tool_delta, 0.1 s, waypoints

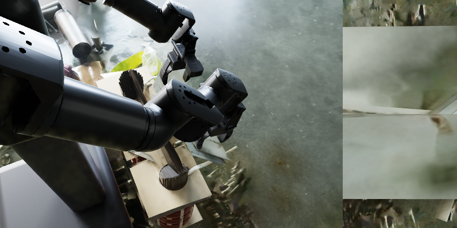R 130 928 485, -15 98 -8, 92 17 36, 78. L 14 936 762, -16 98 -8, -91 -17 -37, 79. Camera 974, 0 84 55, 100 0 0

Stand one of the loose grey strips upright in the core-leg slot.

R501498501500499499493 L501501500501500500492
